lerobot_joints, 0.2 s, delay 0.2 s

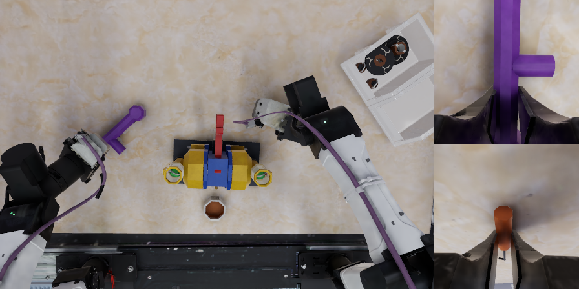R joints 20 119 85 -57 3 -55, 350 -220 15, -3 -5 -100, 96 -27 -1, 16. L joints 9 85 37 -11 35 45, 311 278 30, 49 -50 -72, -72 -69 -1, 24. Camera 401 23 783, -11 -3 -99, 0 -100 3
{"right_j1.pos": 19.9, "right_j2.pos": 119.1, "right_j3.pos": 84.8, "right_j4.pos": -57.4, "right_j5.pos": 3.3, "right_j6.pos": -54.8, "right_grip.pos": 17, "left_j1.pos": 8.7, "left_j2.pos": 85.1, "left_j3.pos": 37.2, "left_j4.pos": -11.1, "left_j5.pos": 35.0, "left_j6.pos": 45.4, "left_grip.pos": 27}

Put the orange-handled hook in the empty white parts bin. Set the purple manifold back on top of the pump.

{"right_j1.pos": 19.8, "right_j2.pos": 116.5, "right_j3.pos": 89.5, "right_j4.pos": -64.8, "right_j5.pos": 3.3, "right_j6.pos": -54.3, "right_grip.pos": 0, "left_j1.pos": 8.1, "left_j2.pos": 79.7, "left_j3.pos": 43.1, "left_j4.pos": -22.9, "left_j5.pos": 34.8, "left_j6.pos": 45.4, "left_grip.pos": 0}
